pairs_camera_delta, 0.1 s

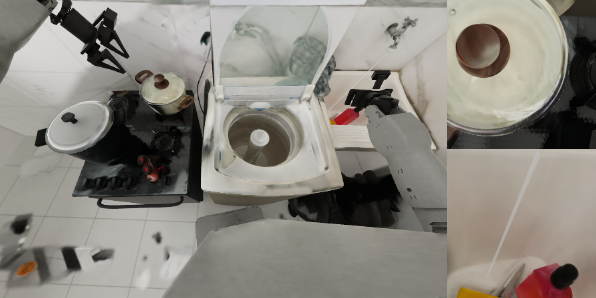R 633 -249 651, 41 -52 75, 91 18 -38, 89. L -344 -297 490, 45 33 83, 10 90 -42, 80. Base. Head -12 66. Camera 555, 1 -42 -91

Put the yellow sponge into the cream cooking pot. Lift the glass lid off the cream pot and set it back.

R: position x=+2 y=-5 z=+26 rotation rx=-4.7 ry=-3.1 rz=-5.1 | L: position x=+2 y=-7 z=+1 rotation rx=+0.2 ry=+1.1 rz=+1.0 grip=+1 | base forward=+0 left=+0 turn_left=+0.0
